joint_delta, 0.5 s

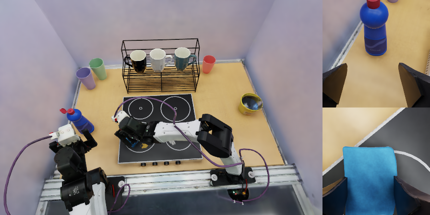R joints 68 119 84 -10 13 12, 221 178 65, 45 56 -70, 77 -63 0, 65. L joints 16 3 29 -40 -5 -1, 166 371 202, 90 37 -23, 38 -93 1, 84. Camera -129 27 879, 52 -2 -85, -7 -100 -2

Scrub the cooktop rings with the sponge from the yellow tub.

R480547529462482482459 L500500500500500500501
